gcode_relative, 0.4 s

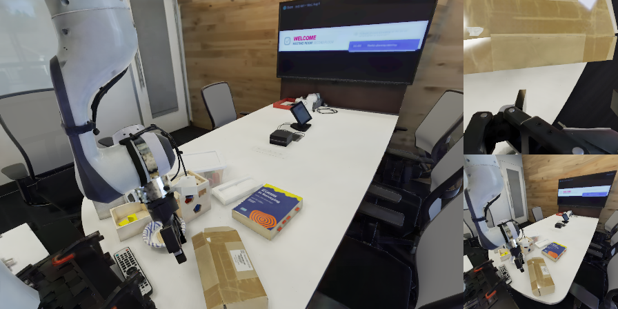R 339 -114 140, 0 -42 -91, -60 -73 33, 88. Camera 93 -482 626, 70 56 -44, 61 -79 -3

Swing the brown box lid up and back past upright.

G91 G1 X4.2 Y-0.9 Z-42.6 A3.4 B-4.9 C1.7 S43.2
